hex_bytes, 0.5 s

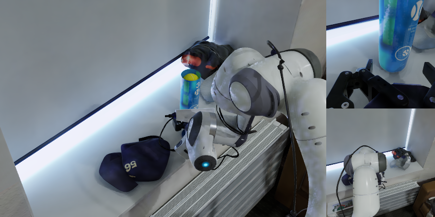R 111 1020 1113, -6 27 96, 100 1 6, 88. Camera 1081, 0 66 75, 100 0 0

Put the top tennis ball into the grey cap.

7F87FD8027FC7FB806000
